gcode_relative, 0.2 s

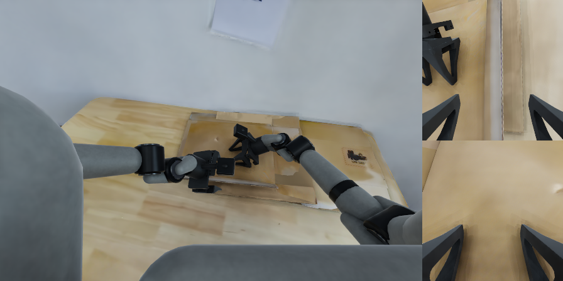R 546 -21 27, 10 79 -61, 99 -11 1, 59. L 417 31 86, 23 -63 -75, -92 11 -38, 69. Base. Camera 66 62 611, 69 -1 -72, 0 -100 1

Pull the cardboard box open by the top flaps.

T1 G91 G1 X0.4 Y0.0 Z0.0 A0.0 B0.0 C0.0 S59.9
T2 G91 G1 X19.4 Y2.5 Z-0.5 A0.7 B-0.7 C0.4 S69.8
